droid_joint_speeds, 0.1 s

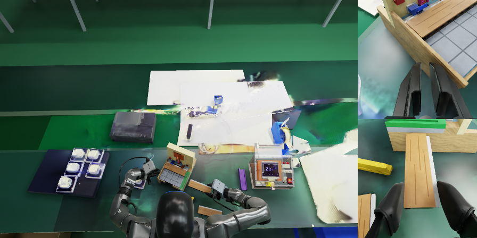R joints -52 -85 99 1 57 -35 23, 222 -151 67, 34 78 -53, 91 -41 0, 40. L joints -36 47 -26 20 -23 12 -53, 321 112 71, 34 -75 -57, -91 -42 0, 10. Camera -97 -6 1178, 57 0 -82, -1 -100 -1

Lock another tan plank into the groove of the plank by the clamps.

[-0.08, -0.04, -0.01, -0.18, 0.01, 0.16, -0.06, 1.00, 0.00, 0.00, 0.00, 0.00, -0.01, 0.01, 0.00, 0.89]
